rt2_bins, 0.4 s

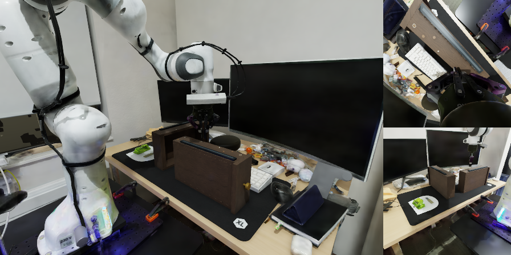R 414 -123 226, 0 -1 -100, -66 75 0, 6. Camera -164 -589 488, 70 65 -29, 67 -74 -3

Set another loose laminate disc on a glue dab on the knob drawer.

0 130 167 127 128 128 128 255
